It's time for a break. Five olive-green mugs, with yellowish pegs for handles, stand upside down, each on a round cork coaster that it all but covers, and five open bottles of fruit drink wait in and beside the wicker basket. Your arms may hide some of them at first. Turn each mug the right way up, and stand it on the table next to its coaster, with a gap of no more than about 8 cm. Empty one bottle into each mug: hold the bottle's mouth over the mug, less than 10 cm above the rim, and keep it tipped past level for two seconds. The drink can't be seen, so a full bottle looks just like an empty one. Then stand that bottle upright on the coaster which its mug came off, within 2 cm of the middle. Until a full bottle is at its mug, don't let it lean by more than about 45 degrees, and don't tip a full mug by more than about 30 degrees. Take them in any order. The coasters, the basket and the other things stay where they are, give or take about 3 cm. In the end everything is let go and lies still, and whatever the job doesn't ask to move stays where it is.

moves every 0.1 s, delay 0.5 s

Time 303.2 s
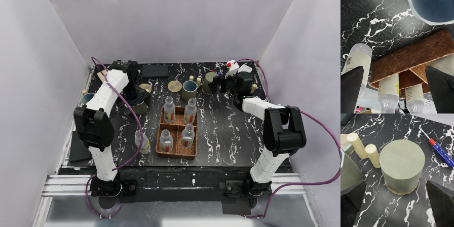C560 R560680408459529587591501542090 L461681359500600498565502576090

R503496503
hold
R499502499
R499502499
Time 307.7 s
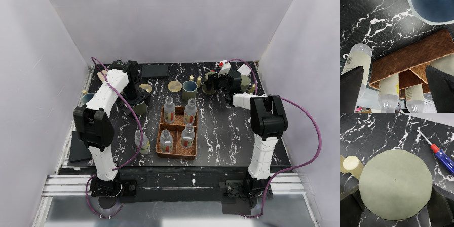C560 R557692422461527588592501540079 L461681359500600498565502576090

R501455497496501500490
R505454488490503500490
R509454481486504501490
R512457476483506502490
R513463472481506502490
R515472468478508502490
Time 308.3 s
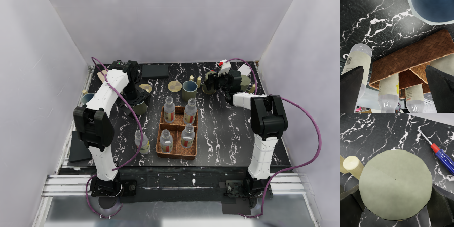C560 R557692422461531587592502540079 L461681359500600498565502576090

R516479464476508502490
R515483461474509502490
R513484459474509502490
R511483458474509502490
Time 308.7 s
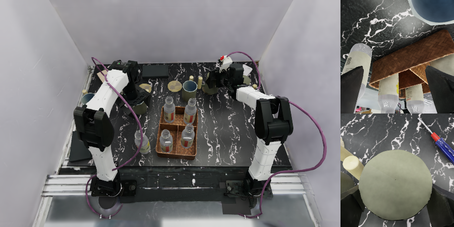C560 R559686417464546581593508536079 L461681359500600498565502576090

R510484458474509502490
R509487457473509502490
R509492456472509502490
R507500455470509501490
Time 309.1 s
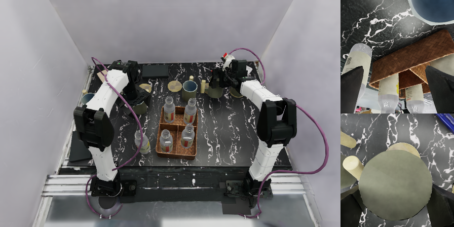C560 R563687409471566569595516525079 L461681359500600498565502576090

R506510453467509501490
R504516451465509501490
R503517449464509500490
R502514448465509500490
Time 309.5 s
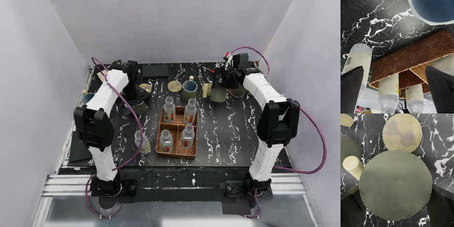C560 R565683401475579556597521514079 L461681359500600498565502576090

R500511448466509500490
R498511448466509500490
R496511448465509500490
R495515449464509500490
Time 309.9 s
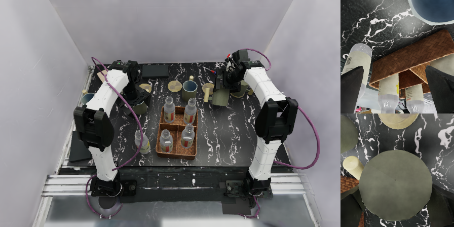C560 R566686392478591535597523502079 L461681359500600498565502576090

R494517449464509500490
R494520453467508500490
R493522458471507501490
R492519466479505501490
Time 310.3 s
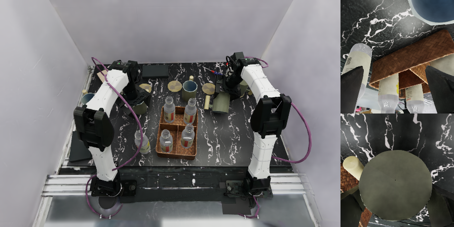C560 R566691383481597512597520489079 L461681359500600498565502576090

R493516473485503502490
R493512475488502502490
R494512477489501503490
R495509477490501502514
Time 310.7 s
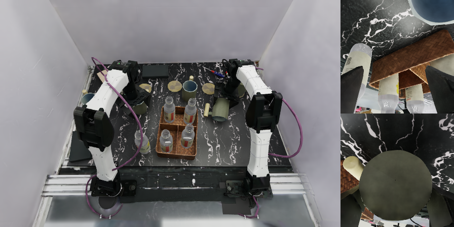C560 R566701376483598490596514477079 L461681359500600498565502576090

R495507477490501502513
R495504477490500502512
R495501478490500502500
R495498480490500502500
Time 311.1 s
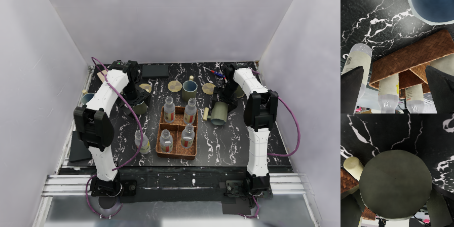C560 R566705375483597486596514474079 L461681359500600498565502576090

R496498479490501502500
R496498480490501501500
R498497482499502501500
R499494487508503500500
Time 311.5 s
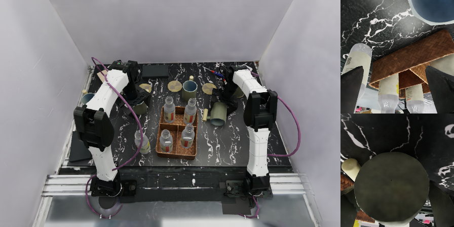C560 R565707374482597486596513474090 L461681359500600498565502576090

R499491493519504500500
R499481509531504499500
R498477517537505498500
R498480521539505497500
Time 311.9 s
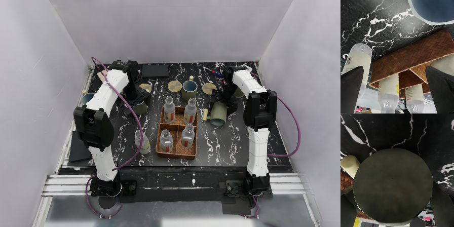C560 R564708371481596481595513473090 L461681359500600498565502576090

R499486521538506495500
R500490522538507494500
R500490523538508493500
R500487524539509493500
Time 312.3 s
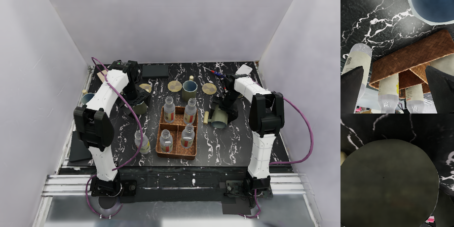C560 R563708362479597491594517471090 L461681359500600498565502576090

R501485526540509492500
R502483527540510492500
R503482530533509494500
R503482531533509494500
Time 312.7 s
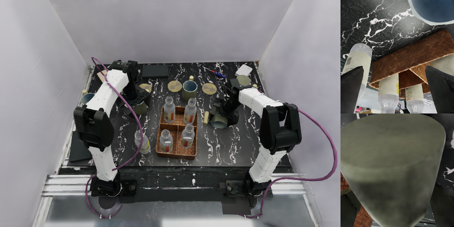C560 R562708358483597515594521473090 L461681359500600498565502576090

R504481530534510494500
R504484525536510492500
R503481523538511492500
R504482525535511494500
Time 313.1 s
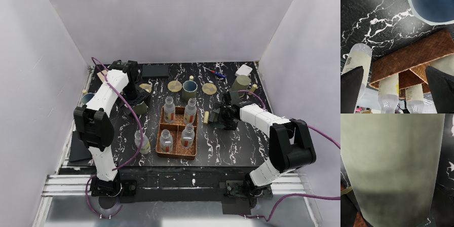C560 R561709355490592539594521474090 L461681359500600498565502576090

R505483526533511495500
R505483525525510498500
R506485522518508499500
R506486518513507500500
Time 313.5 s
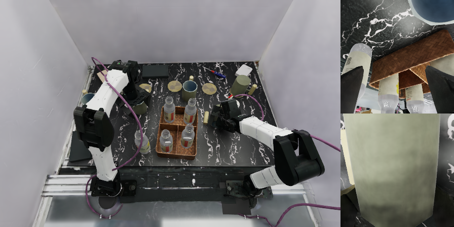C560 R561709356498581559595520476090 L461681359500600498565502576090

R505486517511506500500
R505486516510505500500
R505487515509505500500
R504488514508504500500
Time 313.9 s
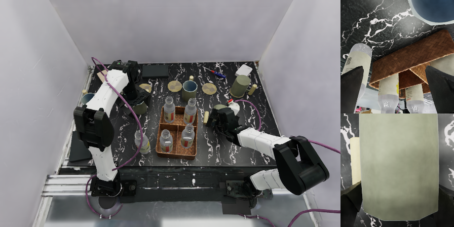C560 R561708358504567574595521476090 L461681359500600498565502576090

R503491511506503500500
R501493507504502500500
R499495504
R499497502
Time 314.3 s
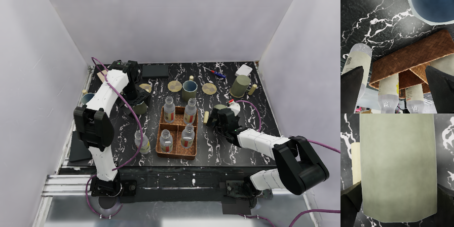C560 R561707359505565576594522475090 L461681359500600498565502576090

R499498501
hold
R498499500
hold
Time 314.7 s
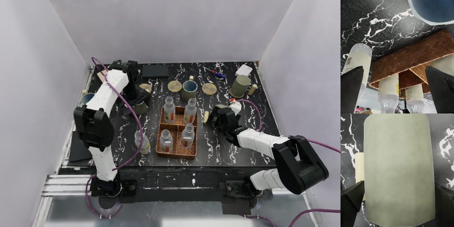C560 R562705362508561579593523473090 L461681359500600498565502576090

hold
R499499501500499501460
R499499501500499501460
R499499501500499501460
R498499500500499501460
R498499500500499501460
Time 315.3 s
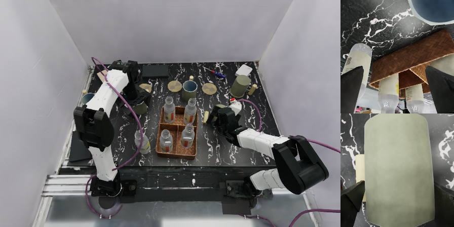C560 R562705362508560579593523473090 L461681359500600498565502576090

R498488501
R498477501
R499469503496502506490
R500462506493506511490
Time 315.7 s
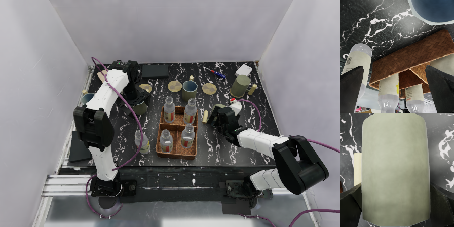C560 R562705362508560579593523473081 L461681359500600498565502576090

R501461512490510517490
R501467511487513519490
R501477507484513520490
R499486503481513521490
R498493502479513521490
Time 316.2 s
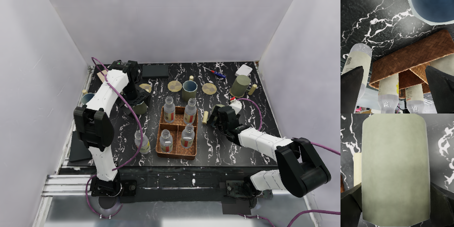C560 R562701361507565576593524471081 L461681359500600498565502576090

R498495502479513521490
R496492504480513521490
R495490505481513522490
R494489505480513522490
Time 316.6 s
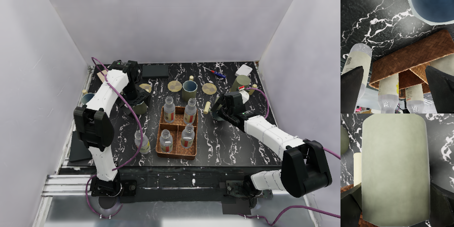C560 R563690367504573569583536457081 L461681359500600498565502576090

R494490505480513522490
R493491504479513522490
R492491503479512522490
R491492502479512522490
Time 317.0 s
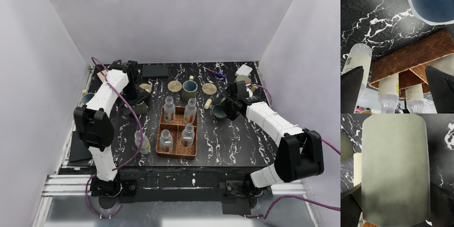C560 R563689370497584553568541439081 L461681359500600498565502576090

R490491502479513522490
R490492502478513522490
R489491502478513522490
R489492502477513522490
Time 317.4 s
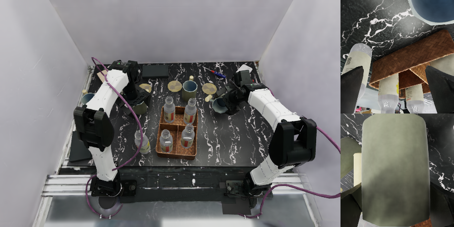C560 R563687375487591540552540424081 L461681359500600498565502576090

R488493501477513523490
R487494500476513523490
R486494499476513524490
R486496499476513524490
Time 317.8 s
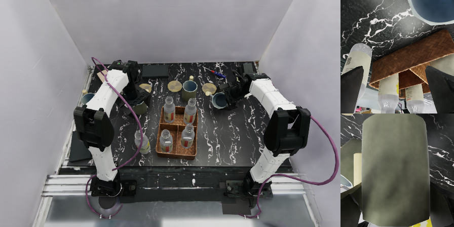C560 R562686379475593527535534413081 L461681359500600498565502576090

R485497499476513524490
R486503498478512523490
R487506497480510521490
R489504494484508517490
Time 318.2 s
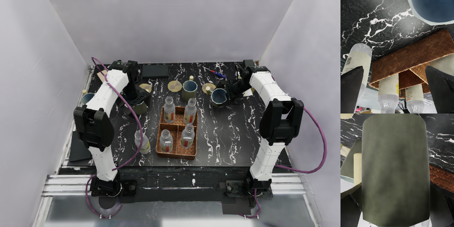C560 R561687383462591514518523404081 L461681359500600498565502576090

R491502494489506513490
R492499494492504510490
R493499493494502508490
R494503492494501507490
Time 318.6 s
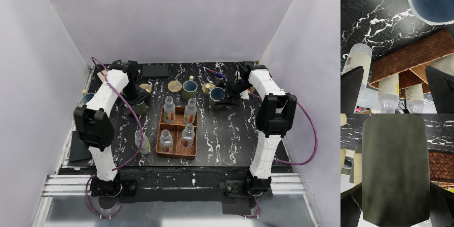C560 R558692386448586505505508400081 L461681359500600498565502576090

R494505491494501507490
R494508490494501507490
R494509489493501507490
R495509489493501507490
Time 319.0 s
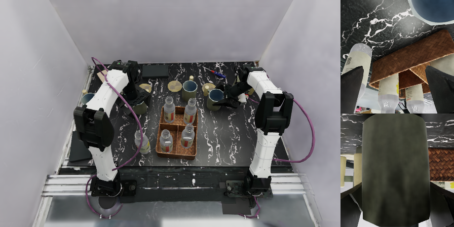C560 R557694386444583503500503400081 L461681359500600497565502576090

R494505490493501507514
R494503489493501507511
R495502489493501507510
R495503488493501506500
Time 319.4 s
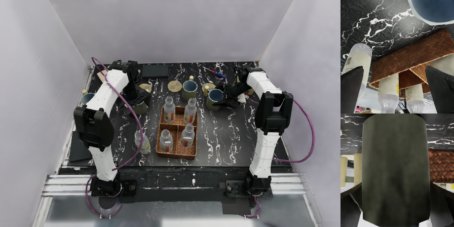C560 R557696386444583503500504400081 L461681359500600498565502576090

R497505487492501505500
R497505487492501504500
R498504488493501503500
R499504490494500502500
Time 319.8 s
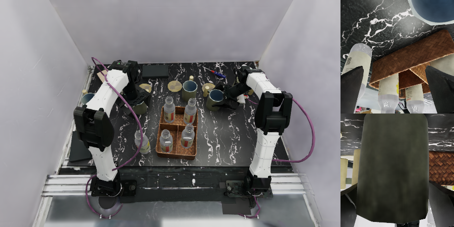C560 R557696387443582504500505400090 L461681359500600497565502576090

R499504491494500501500
R500503492495500500500
R500503494496500499500
R501503496
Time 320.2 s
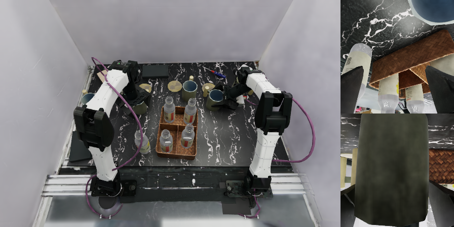C560 R556696386440580503499504400090 L461681359500600497565502576090

R501503497
R501503499
R501503500
R501502500
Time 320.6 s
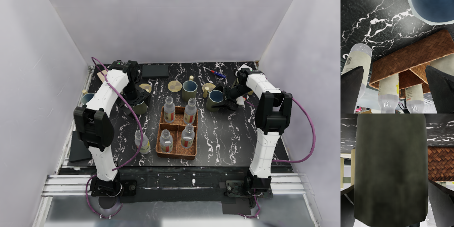C560 R556696385439579501499500400090 L461681359500600497565502576090

R501502501
hold
hold
R500488501
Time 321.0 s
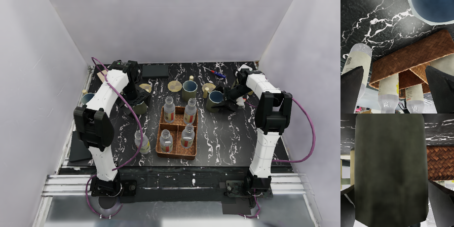C560 R556696384438579499499498400090 L461681359500600497565502576090

R500476501
R500462502
R499448503
R502444507507498496500
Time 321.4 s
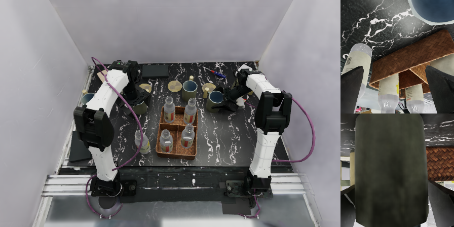C560 R556697384439579499499498400090 L461681359500600497565502576090

R505447506509496491500
R510458506512494485500
R513467506514492480500
R517476506515491477500
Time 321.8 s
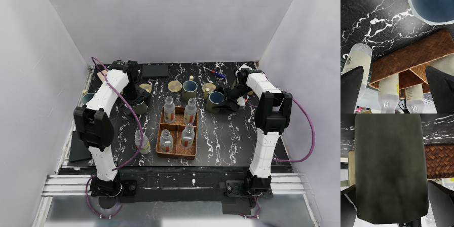C560 R556693383440580497499495400090 L461681359500600497565502576090

R517479507516490475500
R518479510518490474500
R519478512519490474500
R521477515520490474500
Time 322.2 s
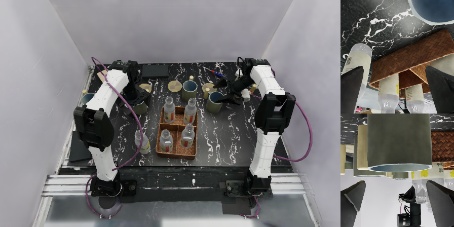C560 R560683386449586500500500400090 L461681359500600497565502576090

R521473517522489474500
R522469520524489473500
R522467522525488473500
R522465524526488473500
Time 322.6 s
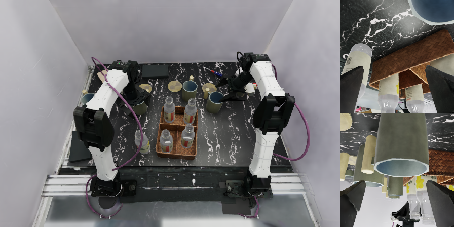C560 R564684386469595502510505401090 L461681359500600497565502576090

R523468524525489473500
R524472524523490472500
R524474525523490472500
R524473527523490471500
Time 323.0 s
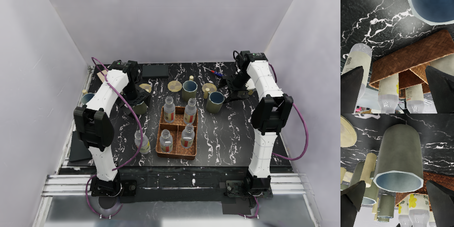C560 R569684387491599507521509403090 L461681359500600497565502576090

R524471527523490471500
R524467529524490471500
R524465531525490471500
R524464532525490471500
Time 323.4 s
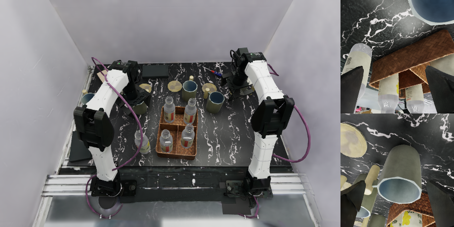C560 R574683389513597518534513407090 L461681359500600497565502576090

R524463533525490471500
R524462534524491471500
R523461534524491471500
R523460535525492471500
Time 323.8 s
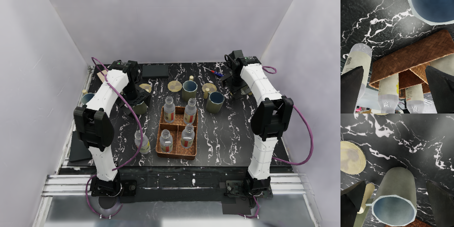C560 R580685391533590528547510412090 L461681359500600497565502576090

R521459534524492472500
R516456531523495478500
R513454531522496481500
R511454528522497484500
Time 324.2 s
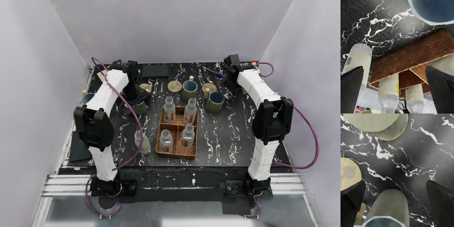C560 R585686395550577540558505419090 L461681359500600497565502576090

R510457525520497485500
R508458521519498488500
R507457521519499490500
R506459520518499492500
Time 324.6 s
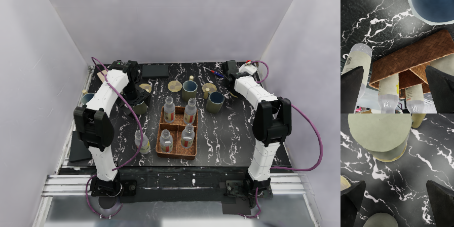C560 R590687399561562550565497424090 L461681359500600497565502576090

R506461519517499493500
R505462517516500494500
R504462515516500496500
R502462513515501497500
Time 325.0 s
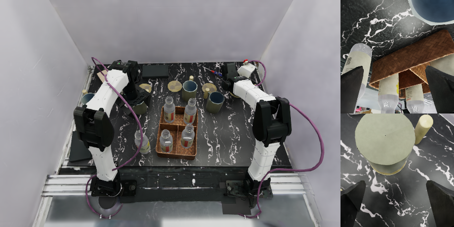C560 R593688402565553555568493427090 L461681359500600497565502576090

R502464511514501498500
R502463510513502498500
R502464510513502499500
R501466509513502499500
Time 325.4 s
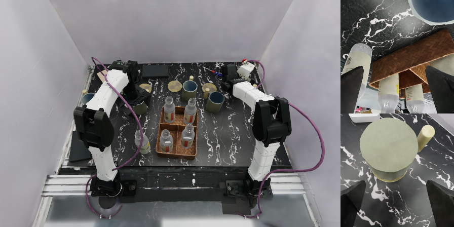C560 R594687404566548558569492428090 L461681359500600497565502576090

R501470509511501500500
R500479507508500500500
R499491505504500501500
R498501503
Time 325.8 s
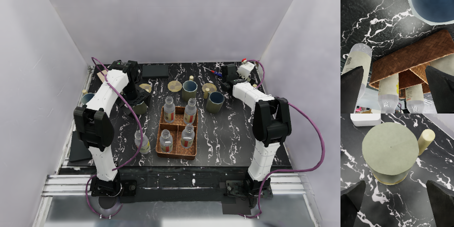C560 R594686405567546559569492428090 L461681359500600497565502576090

R499505502
R499505502
R499505502
R498505501
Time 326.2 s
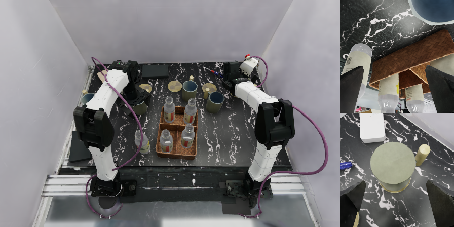C560 R595677406568539562568500427090 L461681359500600497565502576090

R498504501
R499505501
R499505501
R499506500
R499507500
R499507500
R499505500
R499502500
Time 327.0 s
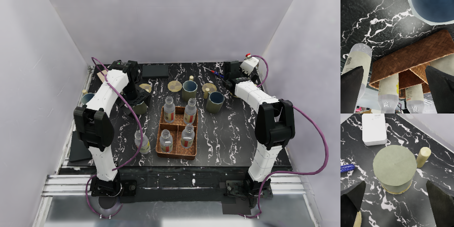C560 R595676407568539563568500427090 L461681359500600497565502576090

hold
hold
hold
R503508504
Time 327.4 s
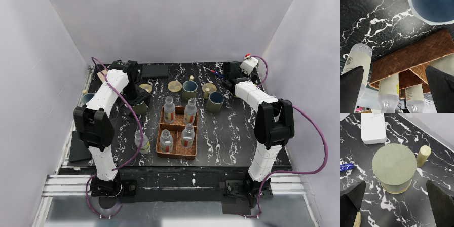C560 R595678407568540562568499426090 L461681359500600497565502576090

R507517508
R512525513
R514529516
R516525514
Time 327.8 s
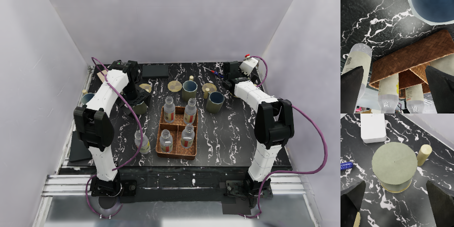C560 R595678407568540562568499427090 L461681359500600497565502576090

R516519512
R512512511
R510510510
R509509509
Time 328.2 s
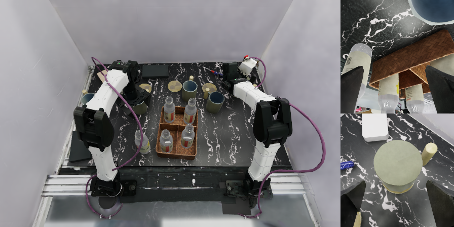C560 R595684409567541562568500427090 L461681359500600497565502576090

R508507507
R508505506
R508504507
R508504507
